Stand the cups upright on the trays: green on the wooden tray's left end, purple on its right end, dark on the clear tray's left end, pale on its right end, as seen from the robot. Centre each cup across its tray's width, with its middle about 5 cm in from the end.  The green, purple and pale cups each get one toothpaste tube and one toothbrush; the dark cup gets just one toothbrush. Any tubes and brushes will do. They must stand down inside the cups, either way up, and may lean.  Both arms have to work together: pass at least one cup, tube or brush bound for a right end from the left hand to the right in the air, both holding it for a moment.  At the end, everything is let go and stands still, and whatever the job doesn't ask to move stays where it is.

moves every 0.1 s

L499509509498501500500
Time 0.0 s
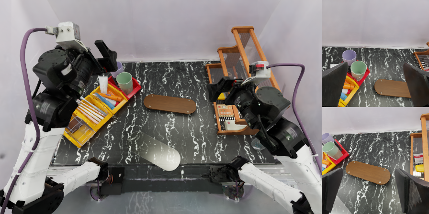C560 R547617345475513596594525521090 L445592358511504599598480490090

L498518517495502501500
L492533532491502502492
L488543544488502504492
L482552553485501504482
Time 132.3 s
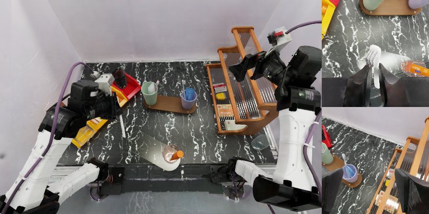C560 R567610365456518588590500544090 L456642331540564565592472471007

L584470475519547485493
L585470474519547484493
L587469473519548484493
L586469471519548484493
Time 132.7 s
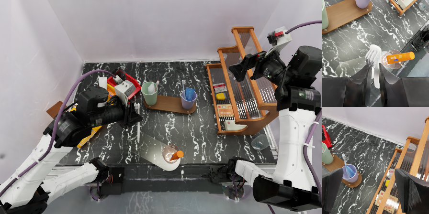C560 R567610365456518588590500544090 L478636320574549547565470430007

L585468469519548484493
L580472469518545484493
L575476470517542484493
L559490477514532486493
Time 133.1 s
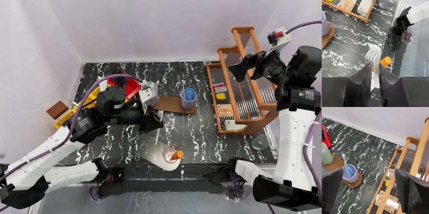C560 R567610365456518588590500544090 L498632311592536518527476407007

L546503482511525489493
L529510490507516492493
L519509496505510493493
L515501499504507494493
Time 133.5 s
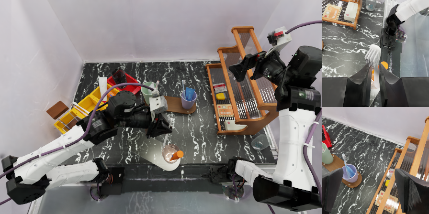C560 R567610365456518588590500544090 L504637308595532507514479403007

L513497499503505494493
L512491498503505494493
L512492498503504495493
L510493498502504496493
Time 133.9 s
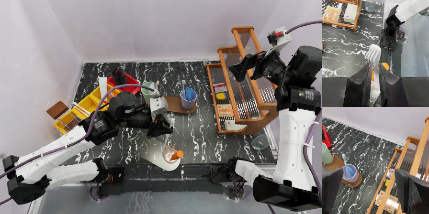C560 R567610365456518588590500544090 L505637308595530506513480403007

L510494498502504496493
L509495499502504497493
L508498499501503498493
L506501500
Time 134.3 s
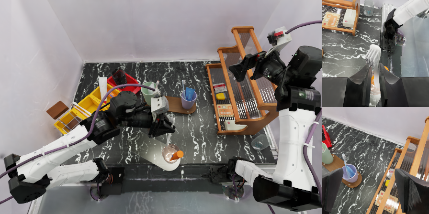C560 R567610365456518588590500544090 L507636308596527504509481402007

L503500500
hold
hold
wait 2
L502504502502500498493
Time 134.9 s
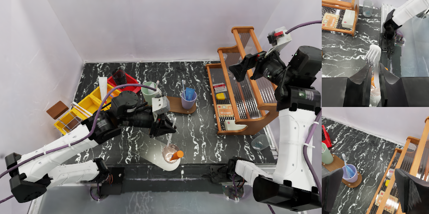C560 R567610365456518588590500544090 L508636308596527503509481402007

L504508505505500496493
L505524505505500495493
L503537504504499496493
L502547503503499496493
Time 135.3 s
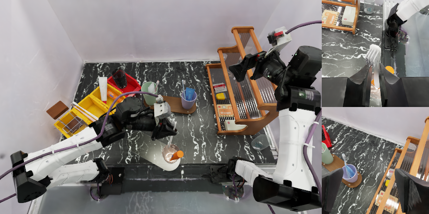C560 R567610365456518588590500544090 L509647309596527503508482402007

L502547503503499496493
L503544503504499495493
L503543504504499495493
L503540503503499496493
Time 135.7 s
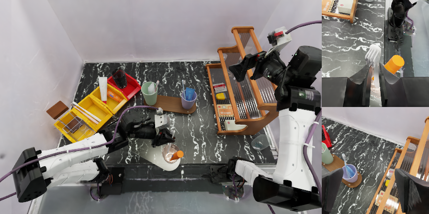C560 R567610365456518588590500544090 L508665308596527503508482402007

L502539503503499497493
L501529502502499497493
L500521501502499497493
L501509502502499497493
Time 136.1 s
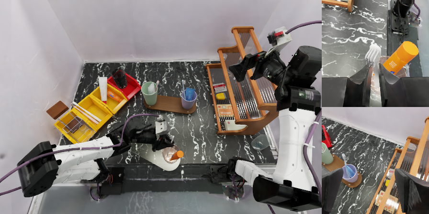C560 R567610365456518588590500544090 L508677308596528503508482402007

L501502502502499497493
L501498502
hold
L499503501500499500514
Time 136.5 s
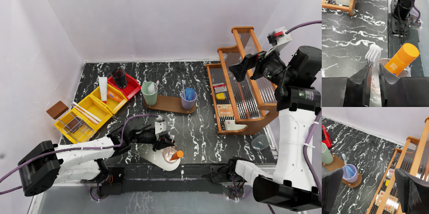C560 R567610365456518588590500544090 L508676308597525503508484402008

L498504500500499501513
L498504500500499501511
L499503500
L499502501
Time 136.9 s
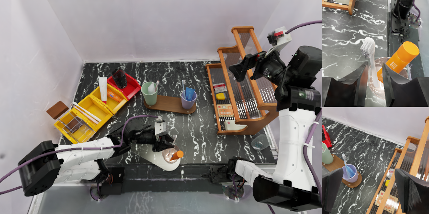C560 R567610365456518588590500544090 L508676308597525503507483402020

hold
L489499500498500502500
L478498498496500504500
L465482496496501505500
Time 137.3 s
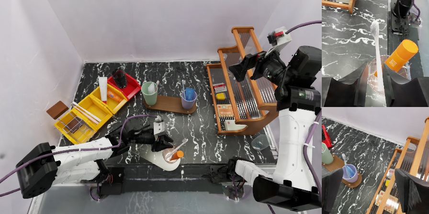C560 R567610365456518588590500544090 L505675308597526504509483402020

L456468494495502505500
L453466512495496506500
L455467530495490508500
L454484552493481512500
